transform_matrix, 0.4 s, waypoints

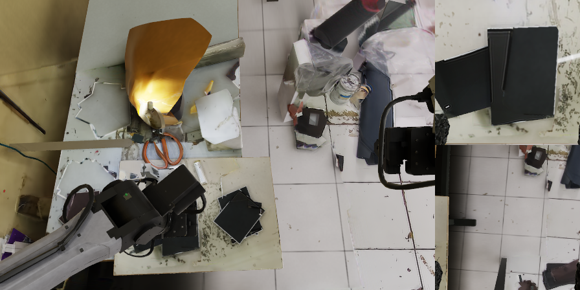R 271 -348 305, 46 3 -89, 1 -100 -2, 94. L 207 70 109, 16 -4 -99, -1 -100 4, 90. Camera 74 -30 799, 40 -2 -92, -4 -100 0
right matrix: 0.890 0.007 0.455 0.271 -0.005 -1.000 0.026 -0.348 0.455 -0.025 -0.890 0.305; gripper: 0.094
left matrix: 0.987 -0.006 0.162 0.207 0.000 -0.999 -0.040 0.070 0.162 0.039 -0.986 0.109; gripper: 0.090

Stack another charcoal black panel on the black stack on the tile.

right matrix: 0.890 0.008 0.456 0.271 -0.005 -1.000 0.026 -0.348 0.456 -0.025 -0.890 0.305
left matrix: 0.982 0.020 0.186 0.208 0.021 -1.000 -0.007 0.052 0.186 0.011 -0.983 0.113
